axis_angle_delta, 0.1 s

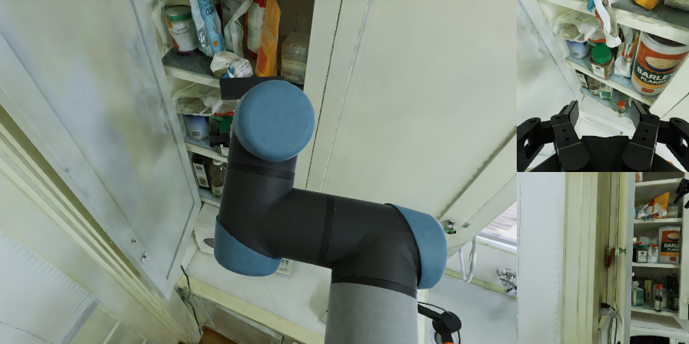R 504 -125 963, 69 -15 -71, -26 -96 -6, 60. Camera 119 20 1332, 61 -27 -75, -41 -91 0

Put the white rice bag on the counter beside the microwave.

position: 3.6 -2.5 4.5; rotation: -0.35 -0.82 0.46 9.7; gripper: 6.0
